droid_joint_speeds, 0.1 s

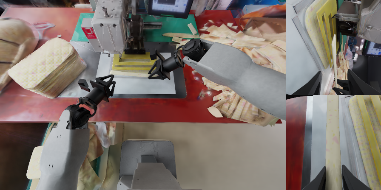R joints -42 -39 64 92 -30 -33 50, 529 18 77, -9 73 -68, 98 -7 -20, 23. L joints -22 14 2 -118 109 20 -24, 491 199 95, 86 -41 -31, 30 -8 95, 37. Camera 261 54 516, 35 0 -94, 1 -100 0

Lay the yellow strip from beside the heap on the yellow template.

[-0.06, 0.06, 0.01, -0.03, 0.00, 0.03, 0.08, 0.87, 0.00, 0.00, 0.00, 0.00, 0.00, 0.00, 0.00, 0.57]
